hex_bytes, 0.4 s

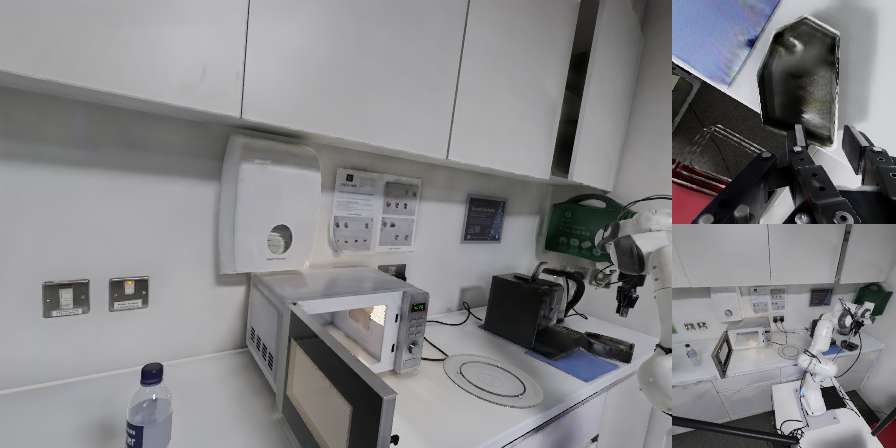R 1119 352 1185, -5 100 3, 43 0 90, 34. Camera 520, 1 11 99, 99 -10 0

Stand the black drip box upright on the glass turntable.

7FC7FF7FB7EE7FD7F99B1
